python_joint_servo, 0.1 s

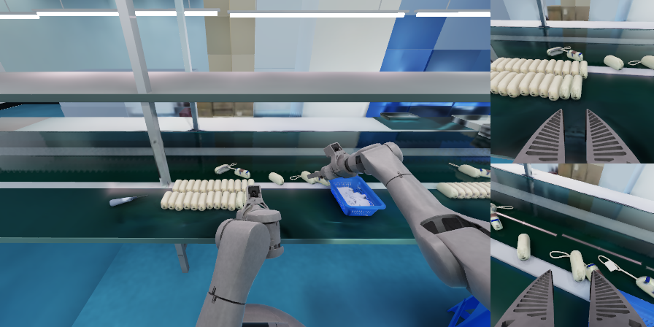R joints -32 -26 -13 -70 2 -50 30, 657 -307 93, 74 17 -65, 34 -93 14, 68. L joints 76 -17 29 -120 -11 62 48, 420 13 83, 79 8 -61, 10 -100 0, 38. Base. Camera -121 25 603, 86 0 -50, 0 -100 0
right.servo_j([-0.561, -0.455, -0.235, -1.226, 0.040, -0.868, 0.519])
right.gripper.move(0.068)
left.servo_j([1.326, -0.291, 0.511, -2.089, -0.192, 1.087, 0.834])
left.gripper.move(0.038)
base.move(0.000, 0.000, 0.000)

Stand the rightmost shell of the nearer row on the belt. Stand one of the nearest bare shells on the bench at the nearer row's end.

left.gripper.move(0.037)
base.move(0.010, 0.000, -0.001)
